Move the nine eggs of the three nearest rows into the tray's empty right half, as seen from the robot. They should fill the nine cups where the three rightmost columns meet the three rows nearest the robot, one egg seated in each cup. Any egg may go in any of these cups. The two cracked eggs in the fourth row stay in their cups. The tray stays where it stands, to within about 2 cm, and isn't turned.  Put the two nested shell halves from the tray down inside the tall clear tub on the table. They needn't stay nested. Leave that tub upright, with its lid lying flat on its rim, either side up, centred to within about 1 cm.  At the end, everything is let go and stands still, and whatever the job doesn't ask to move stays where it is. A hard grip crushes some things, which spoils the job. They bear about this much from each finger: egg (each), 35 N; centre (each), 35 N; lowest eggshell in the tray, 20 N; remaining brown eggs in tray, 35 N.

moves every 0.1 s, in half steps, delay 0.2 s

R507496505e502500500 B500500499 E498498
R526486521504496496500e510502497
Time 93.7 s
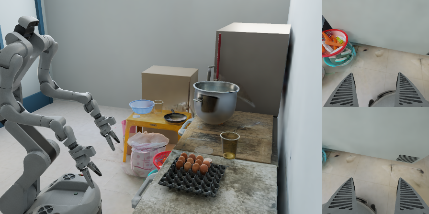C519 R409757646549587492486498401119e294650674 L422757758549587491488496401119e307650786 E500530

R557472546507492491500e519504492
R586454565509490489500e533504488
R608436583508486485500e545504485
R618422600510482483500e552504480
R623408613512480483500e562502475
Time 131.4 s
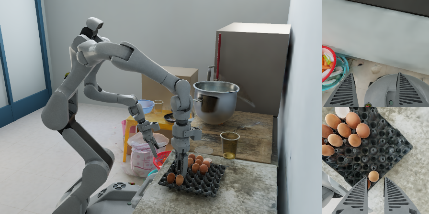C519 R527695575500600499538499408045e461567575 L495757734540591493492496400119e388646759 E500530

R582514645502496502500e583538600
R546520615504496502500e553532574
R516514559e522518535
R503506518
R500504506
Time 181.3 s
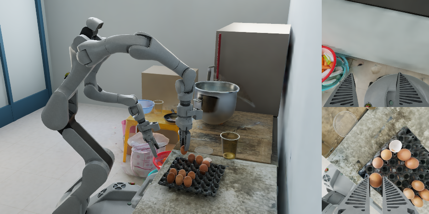C519 R531690621500600500541500409034e475558592 L494757734541591493493496400119e388646758 E500530

R457504429e448498447
R482502473e476500478
R497502492
R500502494
R500502494
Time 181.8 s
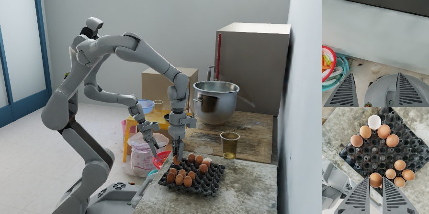C519 R522691600500600500540500408034e463557578 L495757734540591493492496400119e388646758 E500530

R498502494
R498502494
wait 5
R500514500
R500526500
R498522498
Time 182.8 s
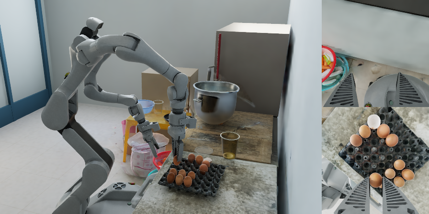C519 R522691599500600500540499408034e463557578 L495757734540591493492496400119e388646758 E500530

R498522500
R500528500
R498524500
R498524502
R500526504
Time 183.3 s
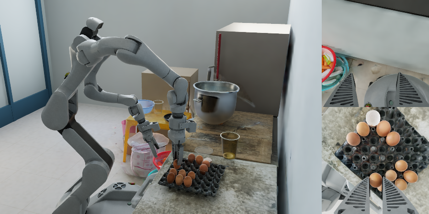C519 R522697599500600500540499408034e464560579 L495757734540591493492496400119e388646758 E500530

R500520502
R502518504
R502520504
R500514506
R500510506
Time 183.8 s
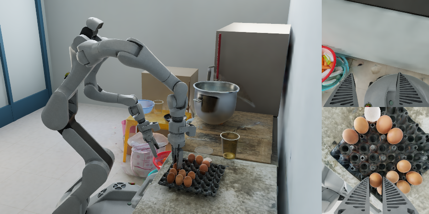C519 R522702599500600499539499408034e465563579 L495757734540591493492496400119e388646758 E500530

R502508504
R502506504
R502506504
R502504502502500500514
R500504502502500500513
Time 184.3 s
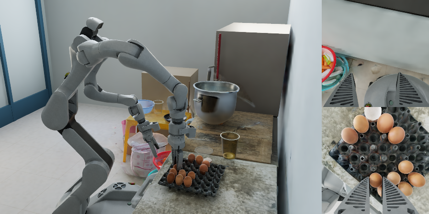C519 R522703599500600500540499408034e466564579 L495757734540591493492496400119e388646758 E500530

R500504502500500502508
R498504502
hold
hold
hold
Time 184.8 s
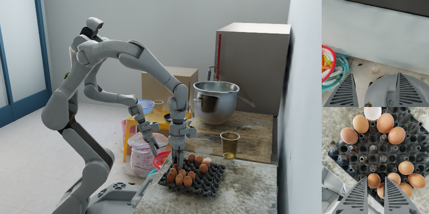C519 R522704599500600500540500408045e466564580 L495757734540591493492496400119e388646758 E500530

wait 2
R500488502
R500478502
R504458502
R504442500
R504460498
R502484496
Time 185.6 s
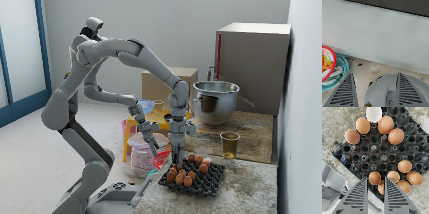C519 R521700599499600500540500408045e466563579 L495757734540591493492496400119e388646758 E500530

R498496496
R496498496
R496500496
R498500496
hold
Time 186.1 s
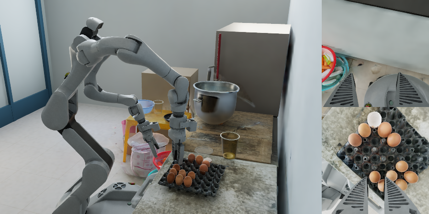C519 R522695600500600500540500408045e465560579 L495757734540591493492496400119e388646758 E500530

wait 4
R512500503e506500506
R539498517496500500500e532506532
R570498549494500500500e561516564
R587502590e576528589
R579510623500498500500e573538601
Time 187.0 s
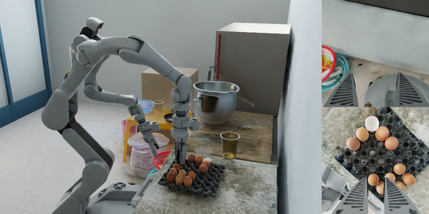C519 R528694601500600499539499408045e468561583 L495757734540591493492496400119e388646759 E500530

R555516632504496502500e557540594
R529516598e535532566
R507512548e514516529
R499508514
R498504506
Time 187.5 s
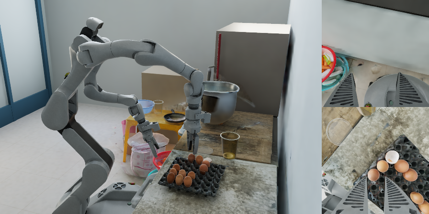C519 R543695626500600499539499408045e482567602 L494757734541591493492496400119e388646758 E500530

R496504506
R496504504
R496504504
R498502504
hold
hold
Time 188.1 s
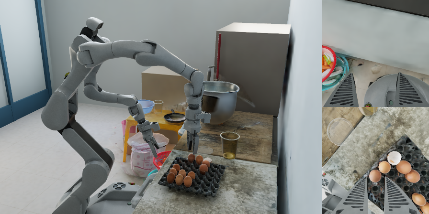C519 R543696627500600499540499408045e483568604 L494757734541591493493496400119e388646758 E500530

hold
hold
R500512500
R498524498
R500530498
R502520498
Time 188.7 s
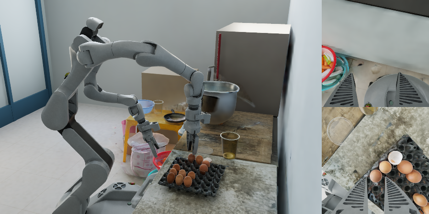C519 R542697627499600499540500408045e483569604 L494757734541591493493496400119e388646758 E500530

R502522500
R504528498
R502520498
R502512498
R502508496
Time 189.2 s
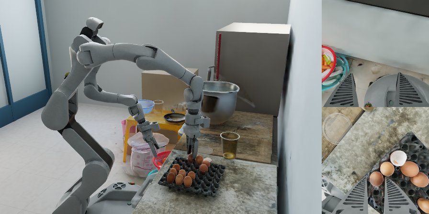C519 R542703628499600500540500408045e483573605 L494757734541591493493496400119e388646758 E500530

R502506496500500498495
R502504496500500498495
R502502494500500500494
R502500496500500500494
R500500496500500500494
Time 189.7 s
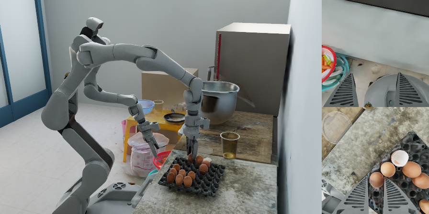C519 R542704628500600500540500408040e483574605 L494757734541591493493496400119e388646758 E500530

R500502496500500500494
R500500498500500500494
R500500498500500500495
R500500498500500500507
hold
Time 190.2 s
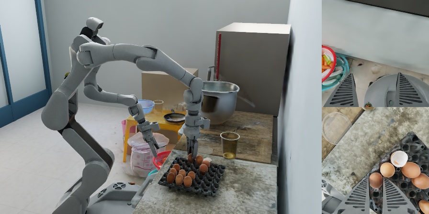C519 R543704628500600500540500408035e483574605 L494757734541591493493496400119e388646758 E500530

hold
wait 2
R500488498
R500476498
R502436496
R502402496
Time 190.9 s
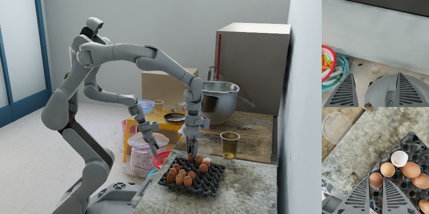C519 R542703628500600500541500409035e483573604 L494757734541591493493496400119e388646758 E500530

R508428495
R510470499
R504492502
R502494502
R502494502
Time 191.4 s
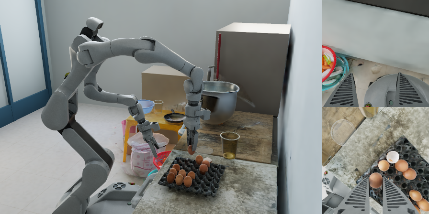C519 R542691627500600499540500408035e482565602 L494757734540591493493496400119e388646758 E500530

R502496502
hold
hold
hold
hold
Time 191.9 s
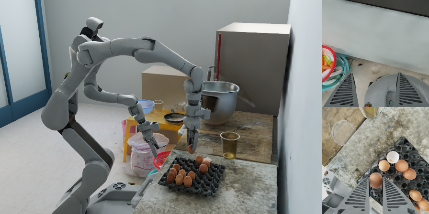C519 R542690627500600500540500408035e481564601 L494757734540591493493496400119e388646758 E500530

R495500454e486492473
R469500362498502498500e455480421
R435506308e422474383
R433506358504502500500e428482402
R469502446e463494456
R495500492
hold
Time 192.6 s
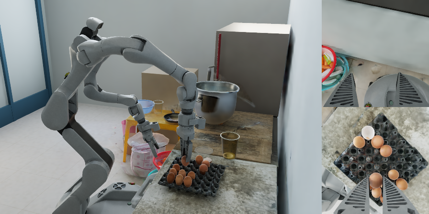C519 R532691598500600500540500408035e470560585 L494757734540591493492496400119e388646758 E500530

hold
hold
hold
hold
hold
hold
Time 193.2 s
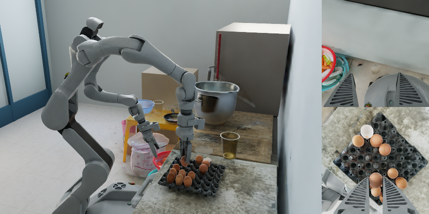C519 R531691597500600500540500408035e469560583 L495757734540591493492496400119e388646758 E500530

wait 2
R500512500
R502524502
R498522500
R498524502
R500528502
R498524502
R498524504
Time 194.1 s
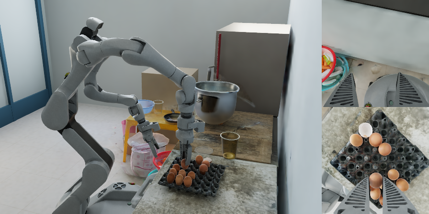C519 R532695597500600500539500408035e469562583 L495757734540591493492496400119e388646758 E500530

R500526504
R500520504
R502518504
R502520506
R502516506
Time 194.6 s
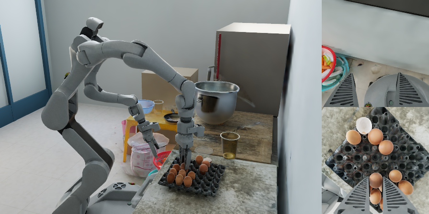C519 R531701596500600500539500408035e470566584 L495757734540591493492496400119e388646758 E500530

R502510504
R502508504
R500506506
R502504506
R502504506500498500514
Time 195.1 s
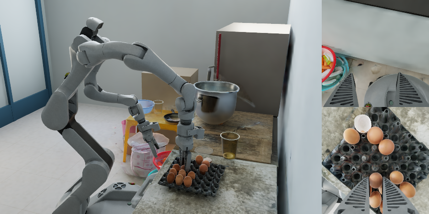C519 R531703596500600500539500408035e471567584 L495757734540591493492496400119e388646758 E500530

R502504504500498500512
R502502504500498500507
R502502506
R500500504
hold
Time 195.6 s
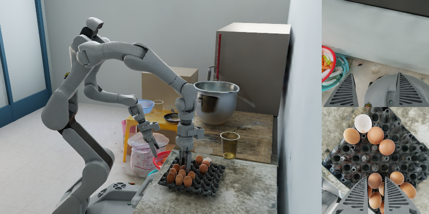C519 R531704597500600500540500408046e471568585 L495757734540591493492496400119e388646758 E500530

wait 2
R500490500
R500480500
R500458498
R500442498
R502458496
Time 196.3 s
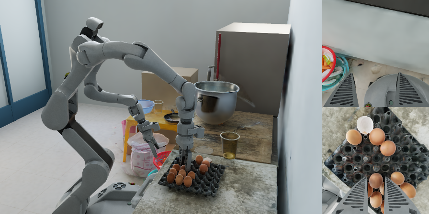C519 R531701597500600500540500409046e471567585 L495757734540591493492496400119e388646758 E500530

R502484496
R496498496
R496498496
R496498496
R496498496
R496500496
R498500496
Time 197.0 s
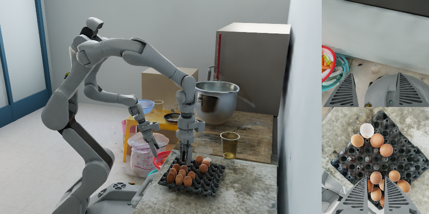C519 R532695598500600500541500409046e470563584 L495757734540591493492496400119e388646758 E500530

hold
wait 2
R508500499e507502508
R526500504496502500500e522510525
R547500519494500502500e542522551
R563502546494498502500e555534574
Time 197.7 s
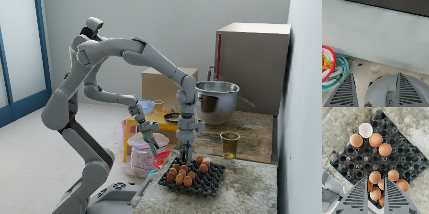C519 R533695597500600500539500408046e471563586 L495757734540591493492496400119e388646758 E500530

R571506573e556542588
R565510602502498500500e549550593
R552512615506498500500e538550590
R535514606506498500500e527544576
R519512577e516532553
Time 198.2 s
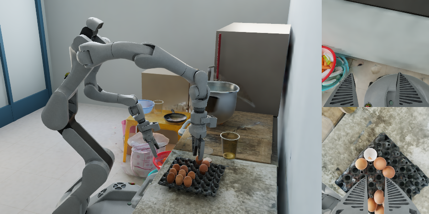C519 R549694611500600498539498408046e482571603 L495757734540591493492496400119e388646758 E500530

R503508538e506518526
R497506516
R496506504
R498504504
R498504506
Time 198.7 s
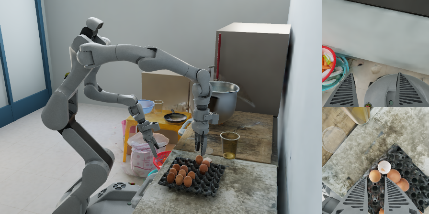C519 R553695623500600499540499408046e485576612 L495757734540591493492496400119e388646758 E500530

R498504506
R498502504
hold
hold
hold
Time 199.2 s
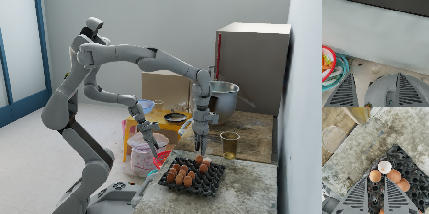C519 R553696623500600500540500408046e485577612 L495757734540591493492496400119e388646758 E500530

R498514502
R498526500
R500530500
R500520500
R502520500
R504524500
R502520498
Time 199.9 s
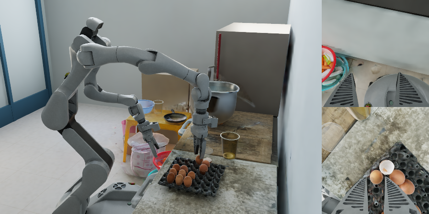C519 R552701623500600500540500408046e485580613 L495757734540591493492496400119e388646758 E500530

R502512496
R504508496
R504504496500500500495
R502502496500500500495
R502502494500500500494
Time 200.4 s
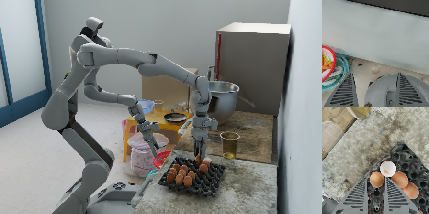C519 R552704624500600500540500408045e485583614 L495757734540591493492496400119e388646758 E500530

R500502494500500500494
R502500496498500500494
R502500498500500500494
R500500498500500500494e500492498
R500500498500500500495
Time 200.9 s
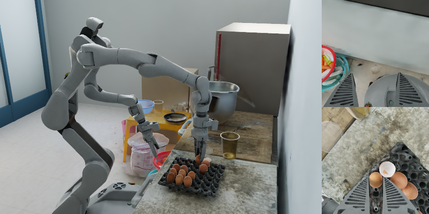C519 R553704624500600500540500408035e485584614 L495757734540591493492496400119e388646758 E500530

R502498500498498500495
R500498500500500500507
hold
hold
hold
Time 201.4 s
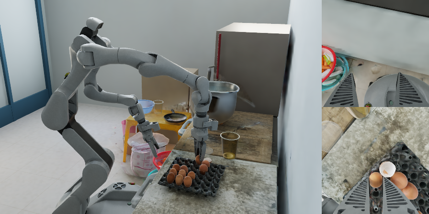C519 R552704623500600500540500408035e485583614 L495757734541591493492496400119e388646758 E500530

R500486500
R500474500
R504434502
R506400502
R510424499
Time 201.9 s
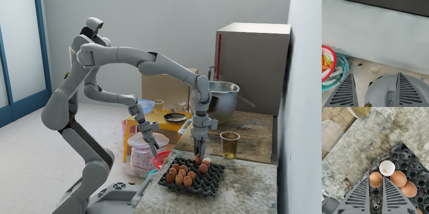C519 R551701623499600500540500408035e485580613 L494757734541591493493496400119e388646758 E500530

R510466499
R504492502
R504494502
R504494502
R502494502
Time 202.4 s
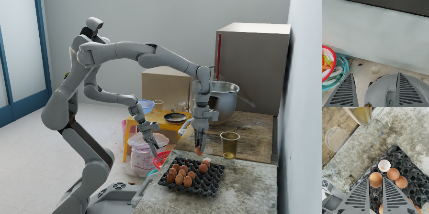C519 R552691623500600500540500408035e485571611 L494757734540591493493496400119e388646758 E500530

R502496504
R502498502
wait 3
R497498478e495492486
R487498423496500498500e485480453
R471500362e466468416
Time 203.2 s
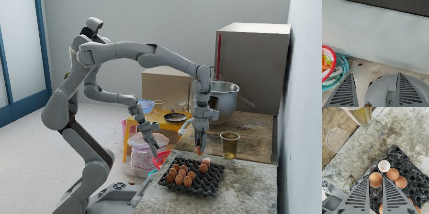C519 R552690623500600501540501408035e484571609 L494757734540591493493496400119e388646758 E500530

R452502349e451466399
R446504375504500500500e448472409
R457504427e462484438
R482502469e482494473
R497500492
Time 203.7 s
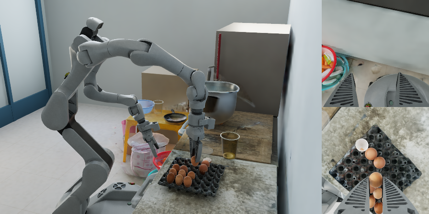C519 R544691597500600499541499409035e477565593 L494757735541591493493496400119e388646758 E500530

R502500496
R500502494
R500502494
R500502494
R500502494
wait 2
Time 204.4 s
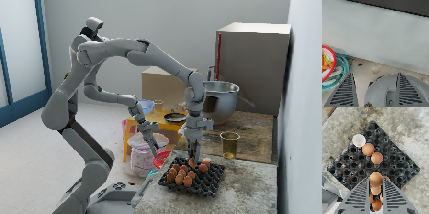C519 R541691593500600500541500409035e475564589 L494757734540591493492496400119e388646758 E500530

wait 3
R500512498
R498524498
R496522498
R496524500
R498528502
R498524504
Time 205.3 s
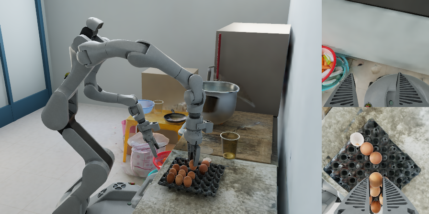C519 R541694592500600500541500409035e475566589 L494757734540591493492496400119e388646758 E500530

R498524506
R500528506
R501520508
R499518510
R499520510
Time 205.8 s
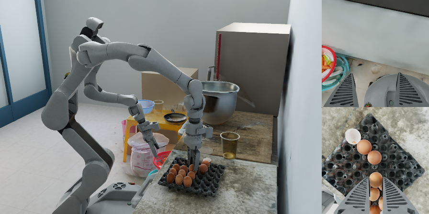C519 R541700591500600499540499409035e475570590 L494757734540591493492496400119e388646758 E500530

R501518508
R499514508
R497510508
R497508508
R497506508502500502514
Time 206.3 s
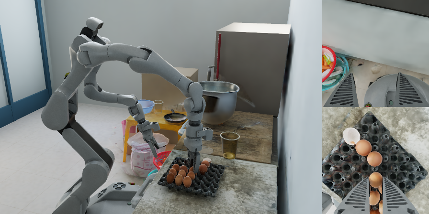C519 R541703591501600499541499409035e476572591 L494757734540591493492496400119e388646758 E500530

R497504508502500502512
R496504506500500502507
R496504506
R496504506
R498502506
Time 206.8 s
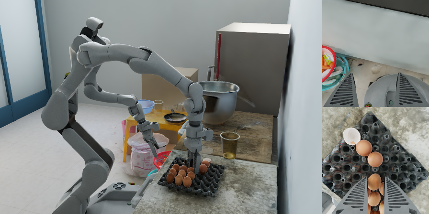C519 R541704592500600500541500409045e476573591 L494757734540591493492496400119e388646758 E500530

R498500504
hold
R500490504
R500480504
R502438502
R504400500
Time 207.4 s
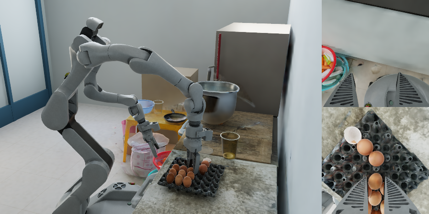C519 R541703593499600500541500409045e476572591 L494757734540591493492496400119e388646758 E500530

R506426494
R505470492
R499496490
R499498490
R499498490
